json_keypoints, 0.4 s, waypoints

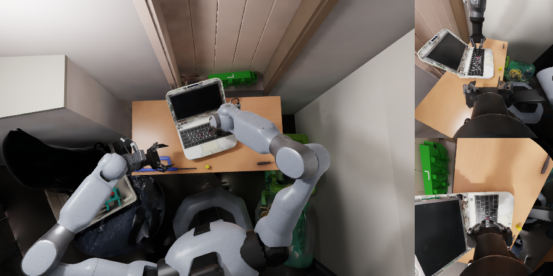R 483 -160 70, 4 19 -98, -100 1 -4, 14. L 425 52 126, -1 -65 -76, -100 -4 4, 87. Camera 284 -81 1363, 13 -4 -99, -31 -95 0
{"right": {"points": [478.4, -183.8, 188.0, 499.9, -160.6, 71.1, 466.0, -160.2, 69.8]}, "left": {"points": [426.0, 129.7, 217.5, 371.5, 49.7, 128.8, 477.9, 53.5, 124.0]}}

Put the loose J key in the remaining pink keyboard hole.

{"right": {"points": [478.9, -184.0, 183.6, 494.1, -160.8, 66.4, 474.1, -160.6, 65.5]}, "left": {"points": [425.5, 130.0, 216.5, 371.7, 49.1, 128.3, 477.8, 52.6, 124.4]}}
